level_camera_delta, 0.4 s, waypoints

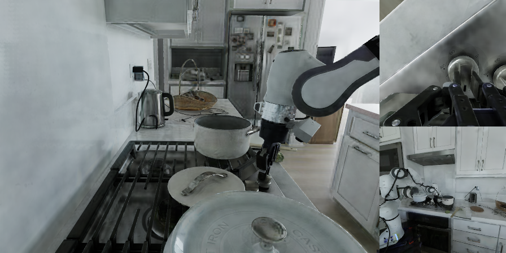R 221 339 605, -8 100 2, -60 -3 -80, 15. Camera 391, 0 31 95, 100 -1 0

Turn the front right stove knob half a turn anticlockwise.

R504502497504424499485
